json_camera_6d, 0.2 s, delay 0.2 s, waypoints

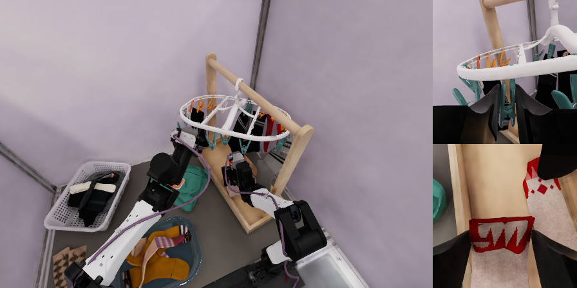R 76 153 958, -29 -29 91, 94 -24 22, 71. L -73 -47 654, 32 -87 37, 94 34 -4, 17. Camera 916, 0 -68 -73
{"right": {"position": [0.076, 0.153, 0.958], "rotation": [-0.155, -0.925, -0.348, 0.945, -0.241, 0.221], "gripper": 0.071}, "left": {"position": [-0.073, -0.047, 0.654], "rotation": [0.093, -0.360, -0.928, 0.941, 0.335, -0.036], "gripper": 0.017}}

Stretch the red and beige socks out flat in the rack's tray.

{"right": {"position": [0.070, 0.133, 0.966], "rotation": [-0.164, -0.918, -0.362, 0.934, -0.262, 0.241], "gripper": 0.066}, "left": {"position": [-0.074, -0.047, 0.655], "rotation": [0.095, -0.362, -0.927, 0.944, 0.329, -0.032], "gripper": 0.012}}
